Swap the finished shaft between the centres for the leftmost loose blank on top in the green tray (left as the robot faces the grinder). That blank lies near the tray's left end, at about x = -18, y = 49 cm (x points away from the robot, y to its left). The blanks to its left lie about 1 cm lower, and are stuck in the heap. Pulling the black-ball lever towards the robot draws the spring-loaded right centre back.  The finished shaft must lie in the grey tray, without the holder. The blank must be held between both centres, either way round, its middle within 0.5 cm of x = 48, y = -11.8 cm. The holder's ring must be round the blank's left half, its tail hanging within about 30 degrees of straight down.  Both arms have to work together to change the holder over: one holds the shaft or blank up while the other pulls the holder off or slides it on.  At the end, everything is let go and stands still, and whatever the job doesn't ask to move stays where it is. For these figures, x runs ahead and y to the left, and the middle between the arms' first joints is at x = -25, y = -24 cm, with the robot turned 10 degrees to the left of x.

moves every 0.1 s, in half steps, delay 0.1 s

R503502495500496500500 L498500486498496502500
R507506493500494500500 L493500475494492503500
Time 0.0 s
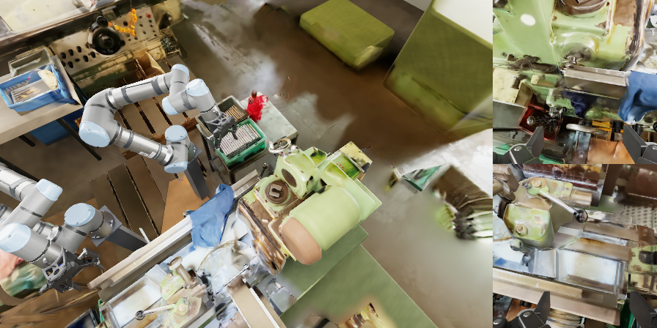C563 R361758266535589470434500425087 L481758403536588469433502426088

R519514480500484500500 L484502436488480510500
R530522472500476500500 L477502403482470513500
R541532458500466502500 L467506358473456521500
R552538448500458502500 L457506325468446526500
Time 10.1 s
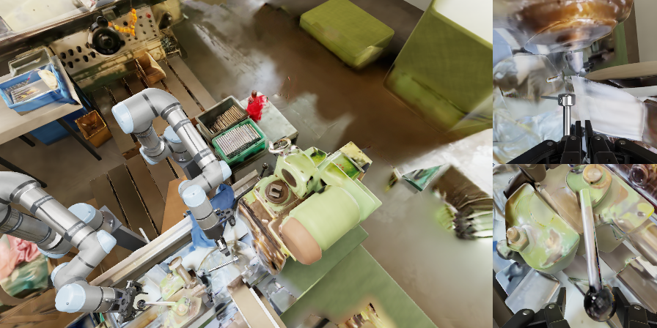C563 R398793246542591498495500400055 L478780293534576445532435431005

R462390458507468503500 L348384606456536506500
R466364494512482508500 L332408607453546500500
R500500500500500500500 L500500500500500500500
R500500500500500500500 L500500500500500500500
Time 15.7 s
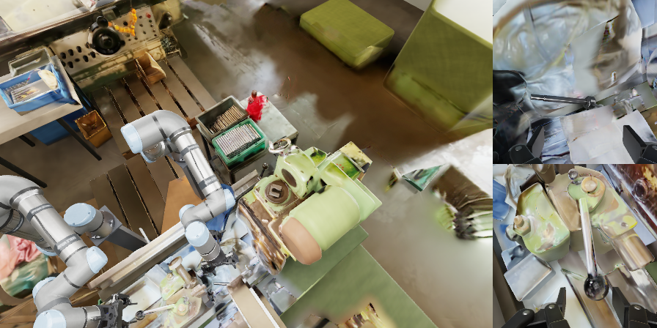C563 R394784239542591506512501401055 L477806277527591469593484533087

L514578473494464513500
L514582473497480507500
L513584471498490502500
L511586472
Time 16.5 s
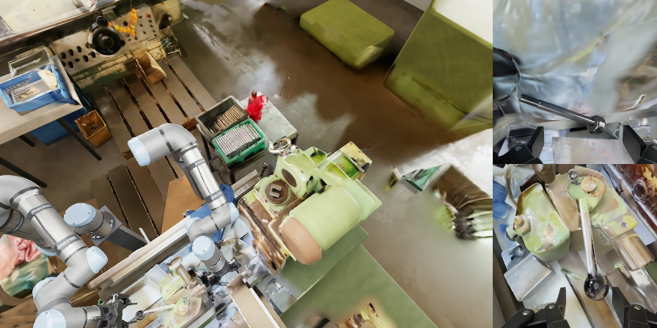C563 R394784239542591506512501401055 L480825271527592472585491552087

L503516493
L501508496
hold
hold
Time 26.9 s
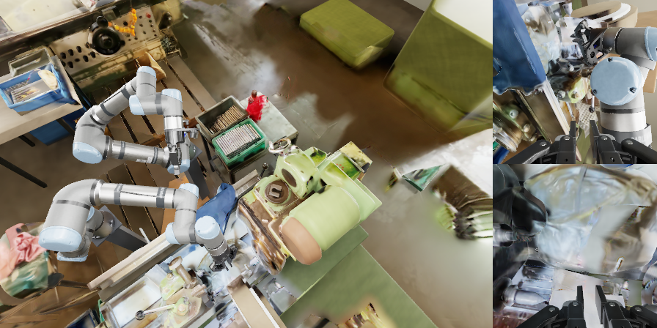C563 R480804279519592466574510567018 L430744363505549413508413451018

R531614478482498499500
R524596477486498500500
R520580476488498500500
R518570476490498502500
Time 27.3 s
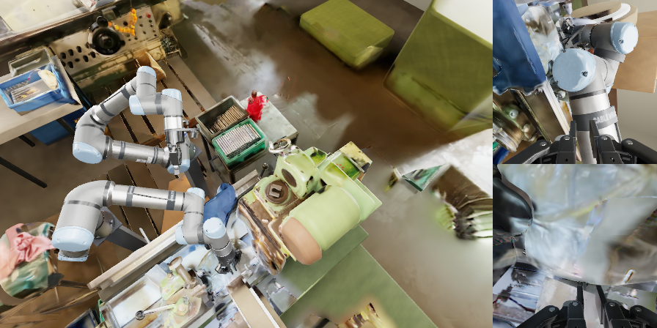C563 R484816277520589460574514566018 L430744363505549413508413451018

R515558479492498501500
R513548481494500501500
R507534484
R504522489
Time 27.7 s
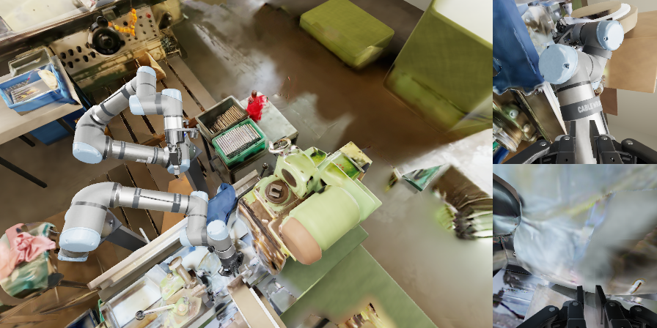C563 R486823275520588457573516566018 L430744363505549413508413451018

R501512494
R499508496
R500504498
hold
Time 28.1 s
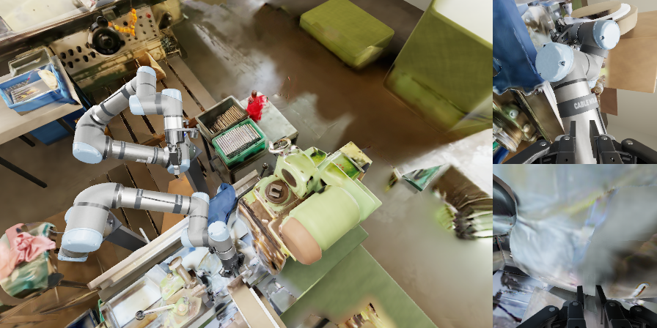C563 R486825274519588456573517566018 L430744363505549413508413451018

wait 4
R500500498
R501502496
R505506491501504496500
R508510486503506493500
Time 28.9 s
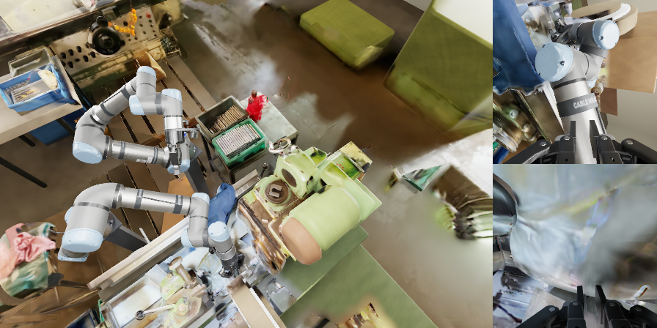C563 R486826273519588456573517566018 L430744363505550413508413451018

R511514482505508491500
R512518478506512489500
R514518475506510491500
R514514477506510491500
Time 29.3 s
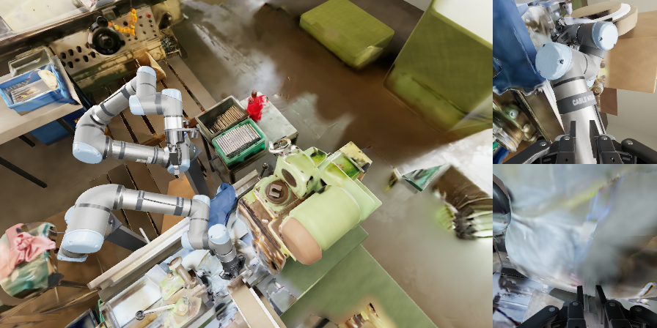C563 R487827271521588456576514564018 L430744363505550413508413451018

R515508479505506495500
R515502481503504495500
R514500485
R512498488
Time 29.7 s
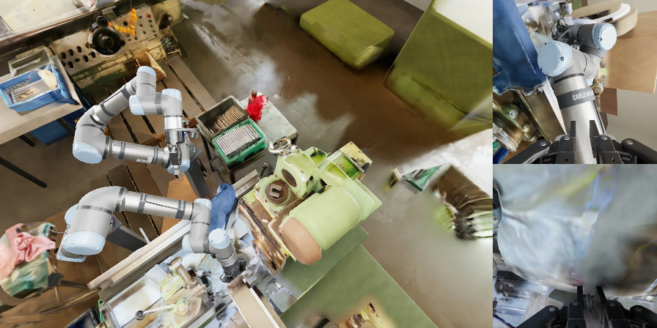C563 R488829269521588458578511562018 L430744363505550413508413451018

R511498492
R508498497
R506498499
R504498499
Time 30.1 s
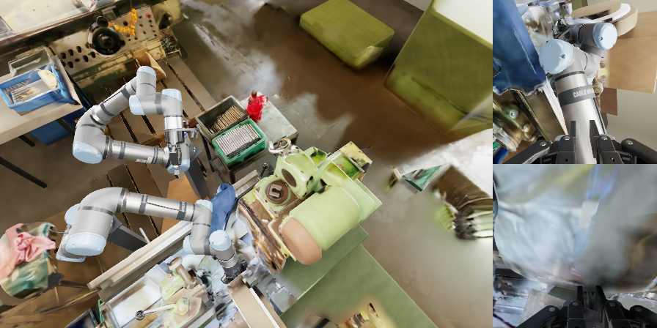C563 R490829267522588458578510561018 L430744363505550413508413451018

R504498499
R502498500
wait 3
R500500502500500500481
R500500502500500500481
R500500500500500500482
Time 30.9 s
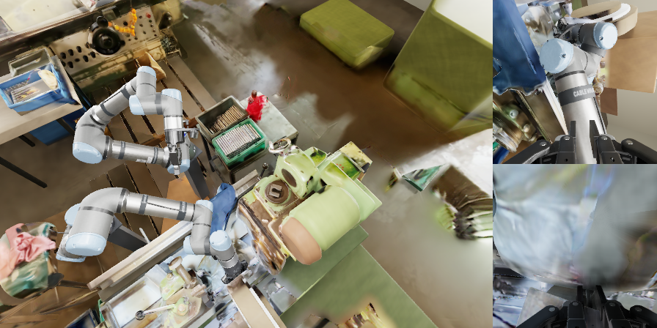C563 R490829267522588458578510562018 L430744363505550413508413451018

hold
R500500500500500500494
R500500500500500500494
R500500500500500500494
hold
R500498502498498502494
R500498502497496505494
R500498502494492509494
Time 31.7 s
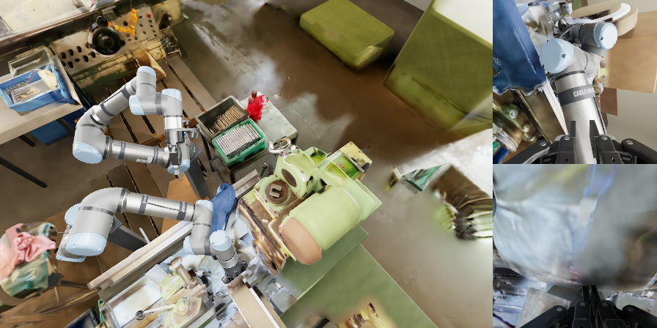C563 R490829267522588458578510562006 L430744363505550413508413451018

R501496504492488514494
R501496504489484518494
R501496506489480520494
R501494506487476521494
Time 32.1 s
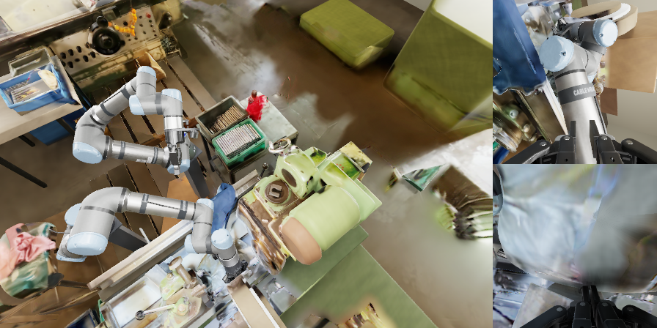C563 R490828268519588456575516565006 L430744363505550413508413451018

R501492508488474522494
R499490508490472522494
R499488508489472520494
R497484509491476518494
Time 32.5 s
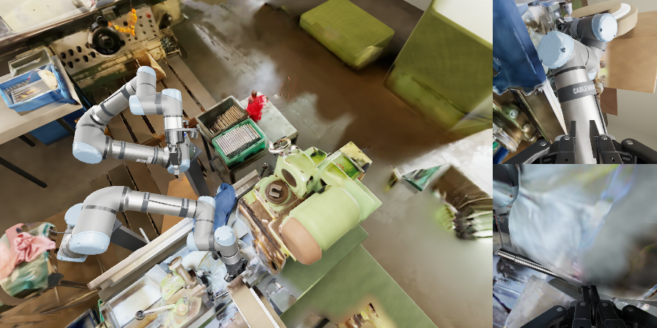C563 R490828269516587454566525571006 L430744363505550413508413451018

R496480511492480514494
R494474513495486509494
R491470516497490507494
R489468518498498502494
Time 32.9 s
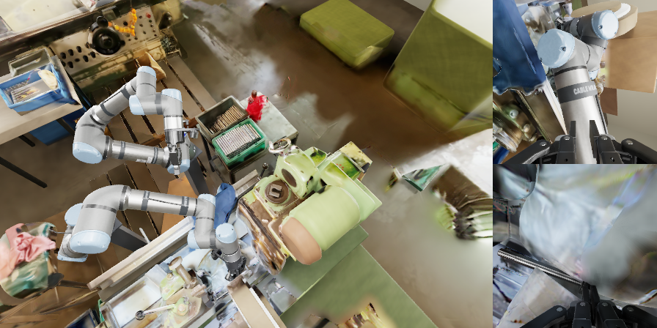C563 R489826270515587453557532576006 L430744363505550413508413451018

R487468521500502498494
R487472521500506498494
R487476519499506496494
R490484512500506498494
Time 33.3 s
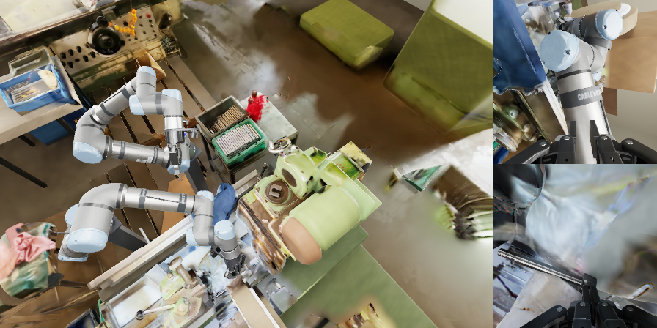C563 R488822272515587452557532576006 L430744363505550413508413451018

R493488507
R495492505
R496496503
R498496500
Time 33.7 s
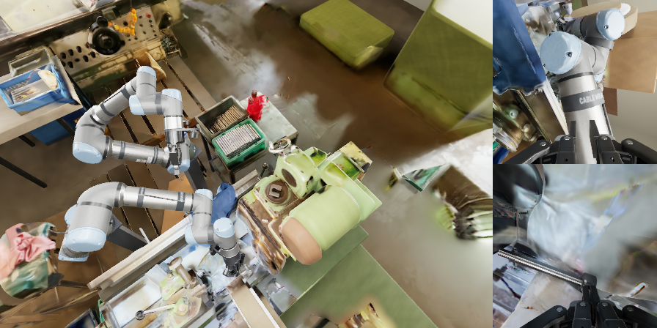C563 R488821273514587452559532574006 L430744363505550413508413451018

hold
hold
hold
hold
hold
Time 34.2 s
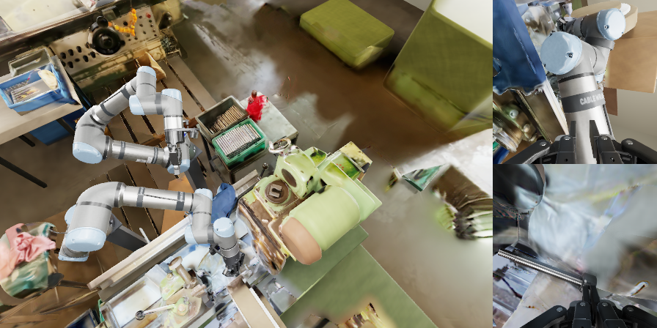C563 R487821273514587452559532574006 L430744363505550413508413451018

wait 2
R499496506504500499494
R496492511506500501494
R490480526514502501494
R487468539521506504494
R486450547525506506494
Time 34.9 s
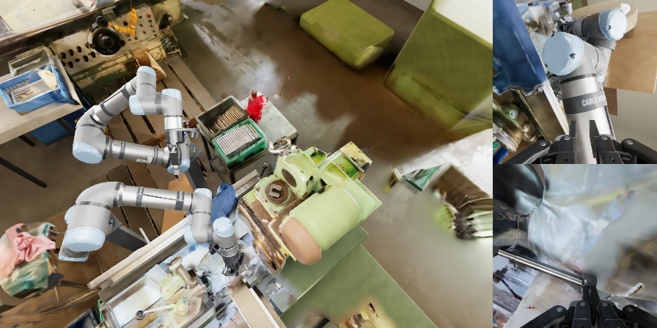C563 R487819276513588455559529575006 L430744363505550413508413451018

R483438554530508507494
R487420555532506507494
R490404557532504507494
R493388552532506507494
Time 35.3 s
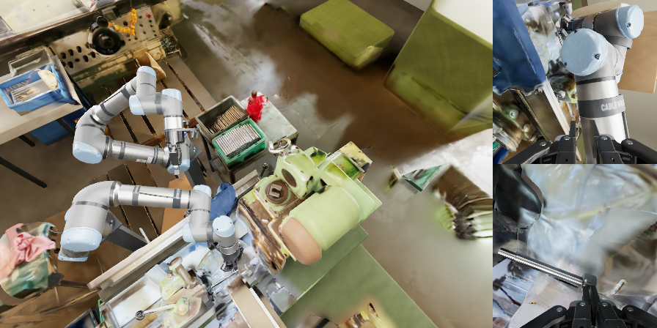C563 R485813281510593464560523576006 L430744363505550413508413451018

R496376547532508507494
R495362541530514507494
R494352536528520507494
R482352536528528507494
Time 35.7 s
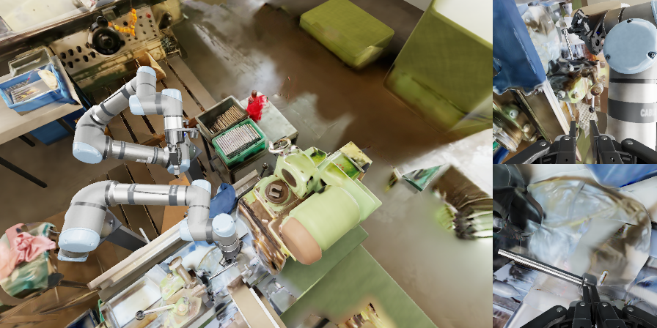C563 R484796288506597478563514576006 L430744363505550413508413451018

R470348536528534507494
R447350542530540507494
R429352547530544507494
R412358554532548507494 L497502496498502500500
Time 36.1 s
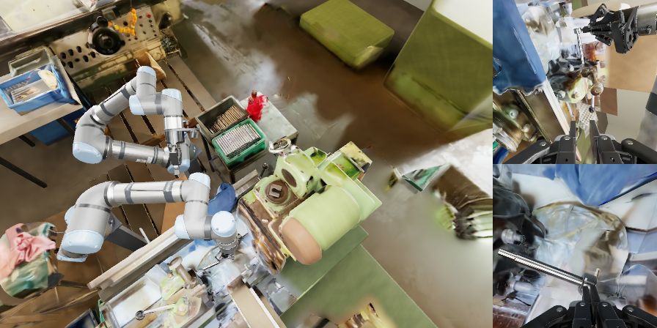C563 R481780292501599487572508569006 L430744363505550413508413451018

R401362558532550507494 L495504493
R388372565533548504494 L491508483494508499517
R378384568533546502494 L486512476491512497517
R367408576533544500494 L482514467487516498517
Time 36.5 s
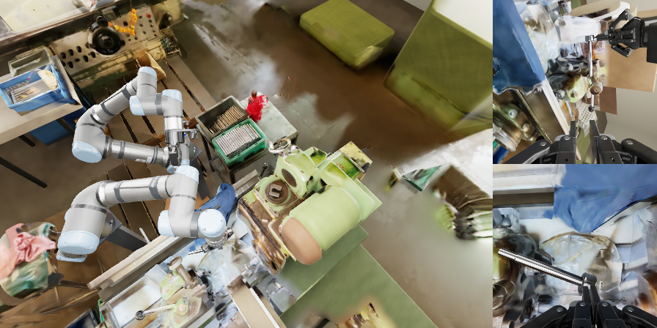C563 R468762300498600502585501552006 L429744362504548412507412452018

R358430582532540498494 L477518459485520497517
R349452588532538496494 L476520456483522497500
R343466591532536494494 L473522452483524497500
R340474594532534494494 L473522452483524497500
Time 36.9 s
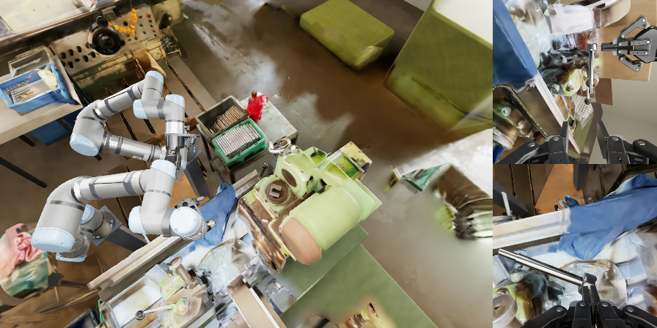C563 R453754308499599514592495539006 L427746358498543410503410456036

R338480596530534495494 L471522450483526497500
R357484584526530495494 L474520456485522497500
R377488573524526496494 L477518461487520496500
R416492552516518497494 L485512474491514497500
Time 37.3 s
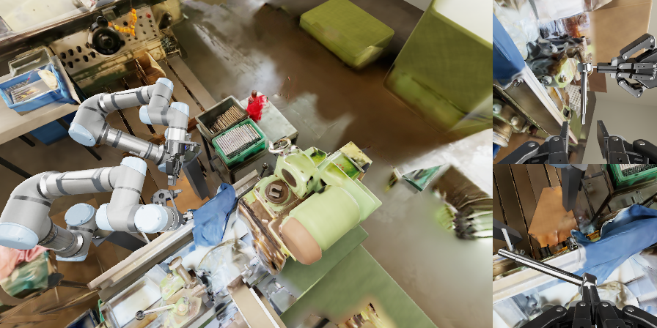C563 R434751319504597525596489525006 L424748352490537408497407463036

R447496534512510498494 L491508483494508499500
R473498519506506499494 L494506491
R488500510 L497504494
R495500505
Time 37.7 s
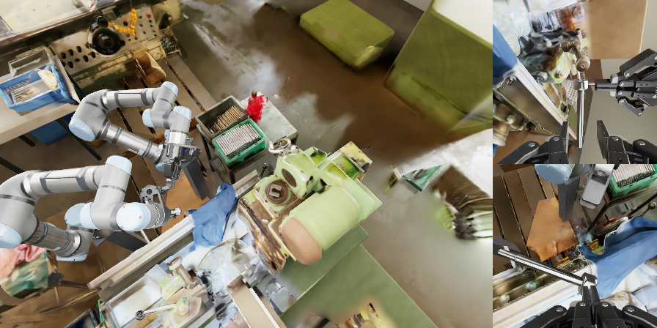C563 R426750324507595530597487519006 L422749350486535407495406466036

hold
hold
hold
hold
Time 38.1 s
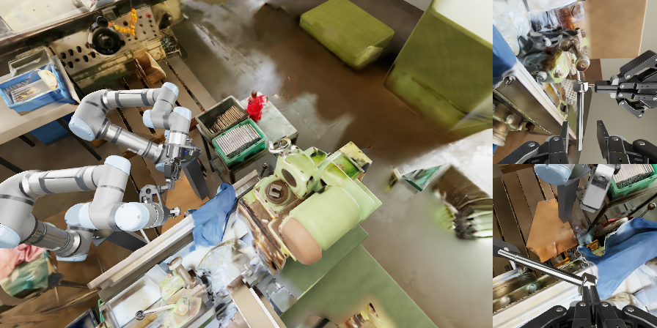C563 R426750324507595531598487518006 L422750349486534407495406466036

hold
hold
L501502494
L500504488
L500512467500502500486
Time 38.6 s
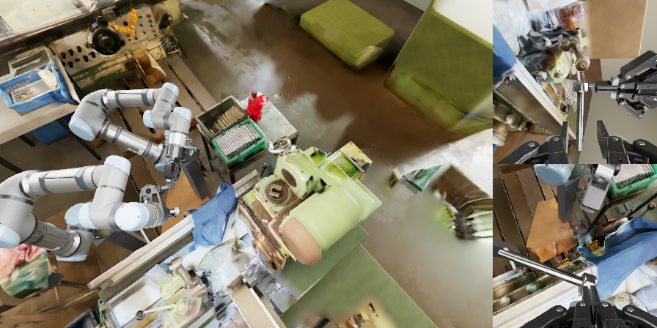C563 R426750324507595531598487518006 L422750349486534407495406466036

L499518449500502498486
L497526425500502498486
L495532405
L493534402499502496500
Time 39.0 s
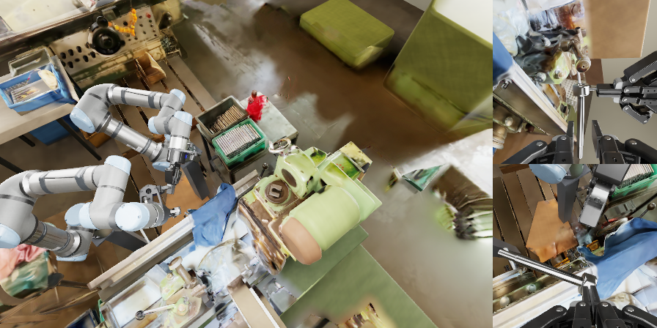C563 R426750324507595531597487518006 L423752344485535407494406466023

L493534402
L492530412
L493524426
L494518444
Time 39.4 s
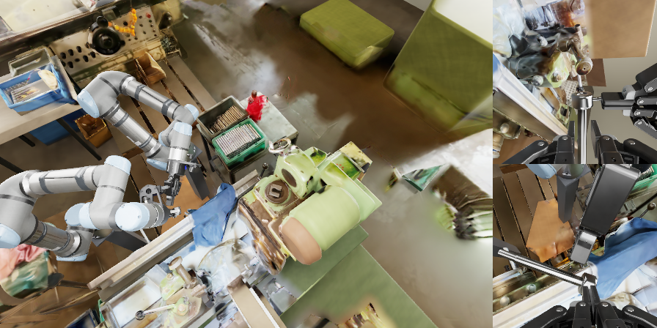C563 R426750324507595531597487518006 L422755333485535408493406466022

L495514458
L497510472
L499504484
L501502492
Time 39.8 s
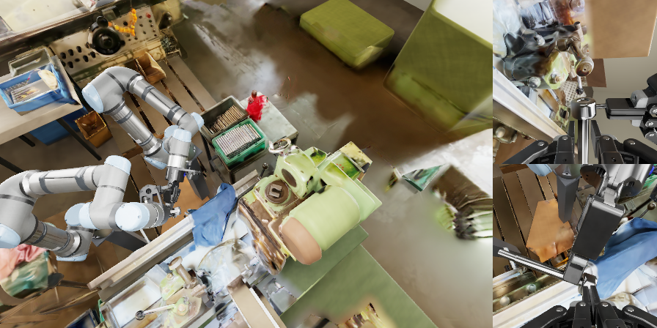C563 R426750324507595531597487518006 L421758328485535407493406466022

L501498496
L500498498500500500478
L500498498500500500478
L500498500500500500478
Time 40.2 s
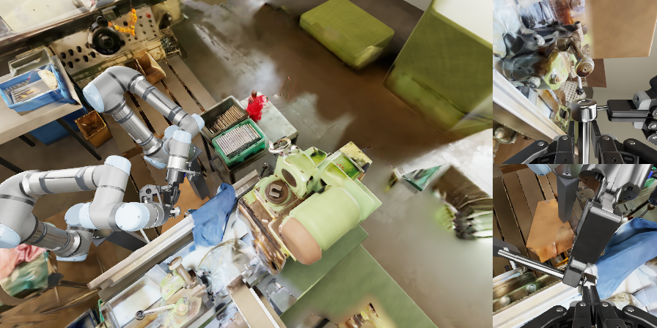C563 R426750324507595531597487518006 L421758327485535407493406466022

hold
L500498500500500500487
L500498500500500500488
R500500498506500499494 L500498500500500500488
R500502498514500498494
R499504494528498495494
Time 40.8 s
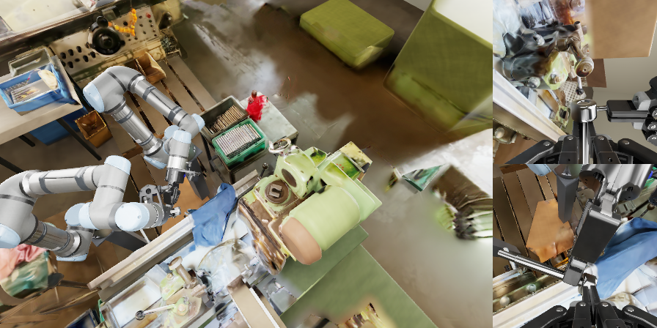C563 R426750324507595531597487518006 L421758327485535407493406466013

R498506490539498493494
R498508488547498492494
R498508488553498491494
R498510486557500490494
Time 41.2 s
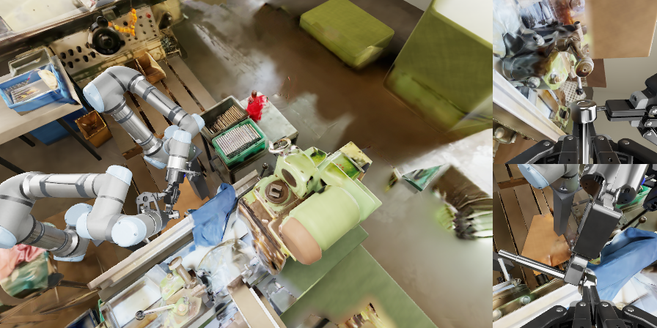C563 R425751323510588547597481516006 L421758327485535407493406466013

R498510486559500489494
R498510490545500492534
R499508492532500494534
R498496486518500497534
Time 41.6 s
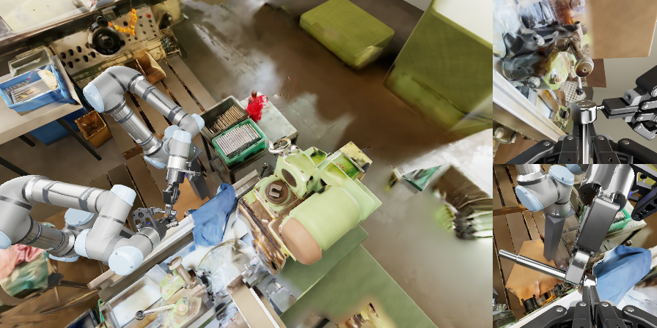C563 R425751322513575564596474511006 L421758327485535407493406466013

R496486478508500501534
R496466464505502503521
R493448450503504504505
R497446448502518520500
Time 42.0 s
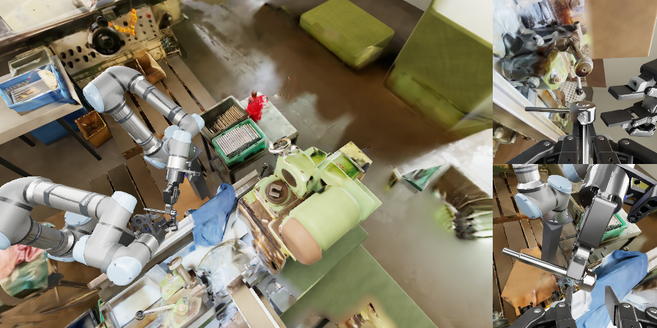C563 R425750320513573567596474510040 L421758327485535407493406466013

R499448451502532532500
R504460463501552553500
R509472472502568569500
R513480479502578581500
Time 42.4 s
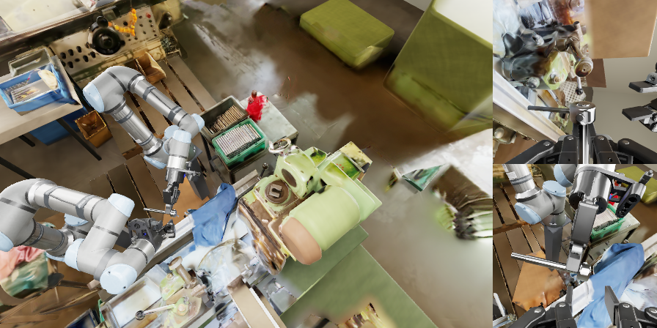C563 R424744314512574566599485498039 L421758327485535407493406466013

R515486483501584587500
R516488487502586591500
R516488489502588591500
R516488489502588591500
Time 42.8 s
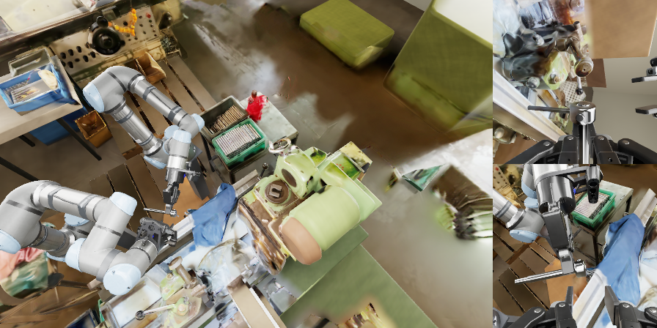C563 R426741312508577564592520465039 L421758327485535407493406466013

R516488489500590593500
R516488489500590593500
R517490491500590593500
R517490491502590593500
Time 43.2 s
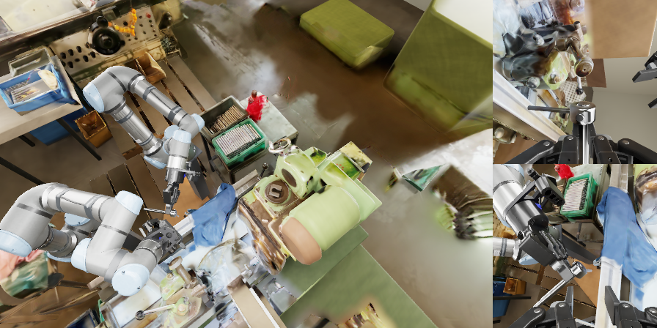C563 R428740310501578563559550437039 L421758327485535407493406466013

R517490491502588593500
R515490491502578581500
R513492492502566569500
R509494494501546549500
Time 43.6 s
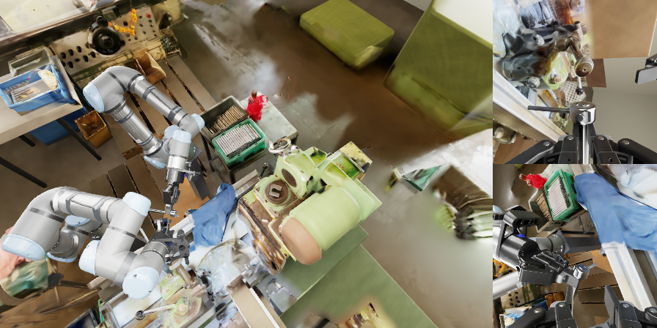C563 R429738309495577564512564424039 L421758327485535407493406466013

R506496497499530531500
R504498497501516516500
R502500500499508508500
hold
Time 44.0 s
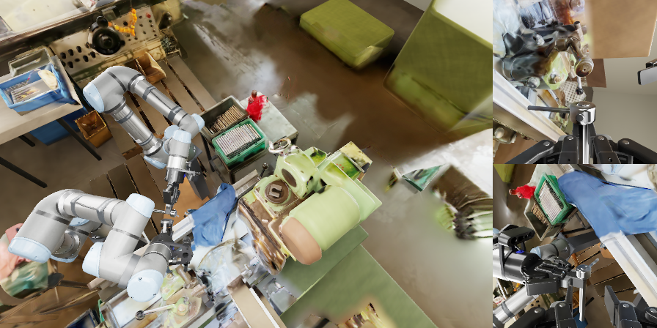C563 R430738309493576565490564424039 L421758327485535407493406466013

hold
hold
hold
hold
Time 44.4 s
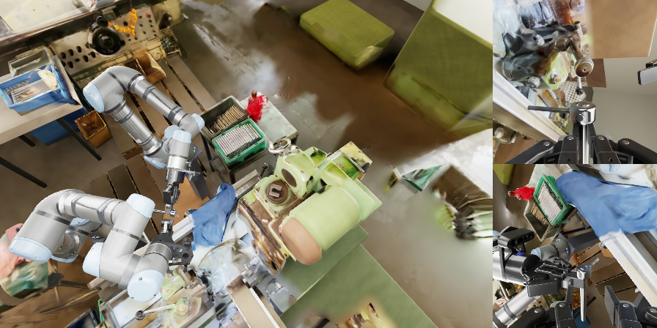C563 R430738309493576565488564424039 L421758327485535407493406466013

hold
R499506504
R498512511
R495530527
R489546543500500498500
R487566561501502496500
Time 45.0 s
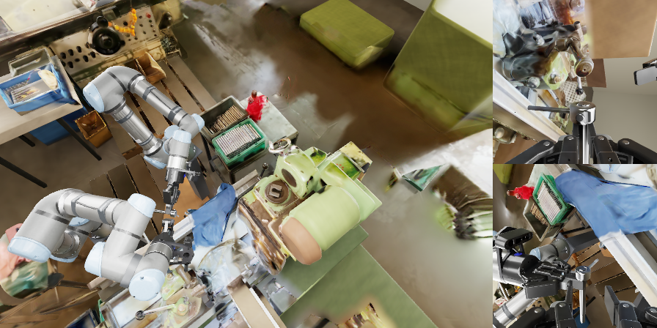C563 R430740310492576565488564424039 L421758327485535407493406466013

R483582576
R483584578
R483582576
R485570566
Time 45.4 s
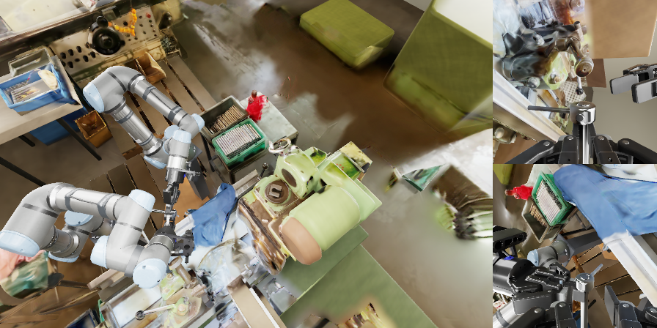C563 R429748318494576565488564424039 L421758327485535407493406466013

R487560555
R492546544
R494536534
R496524523
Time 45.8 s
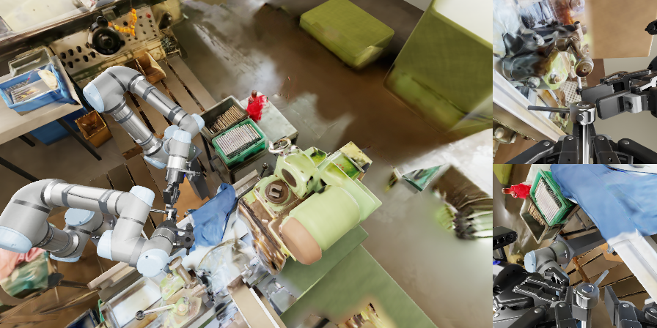C563 R427756325494576565488564424039 L421758327485535407493406466013

R497514515
R497508509
R499504504
R498500502500502498461
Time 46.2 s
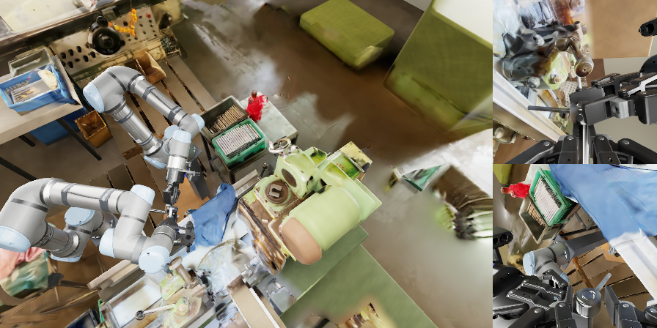C563 R427759327494575565488564424039 L421758327485535407493406466013

R500500502500502498461
R500498502500502498461
hold
R500500498500500500471
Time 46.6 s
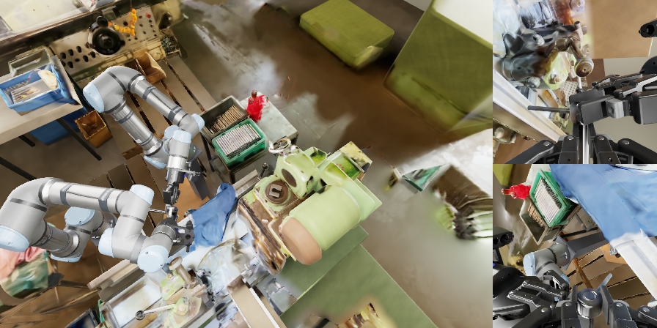C563 R427759327495576565488565425029 L421758327485535407493406466013

R500500498500500500471
R500500498500498500471
hold
R506500499
R512500498 L498500500
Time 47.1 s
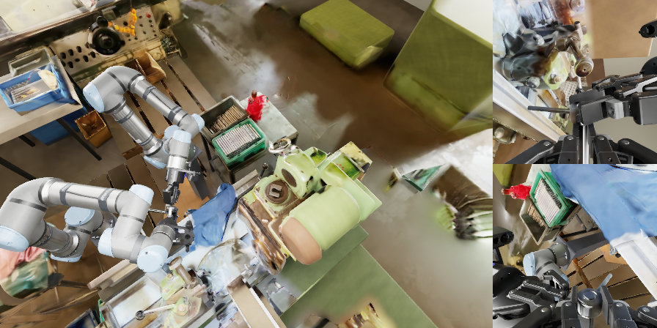C563 R427759327495576565489565424029 L421758327485535407493406466013

R524500496 L494500501
R533500494 L490500502
R537500493 L487500504
R537500493 L485500505
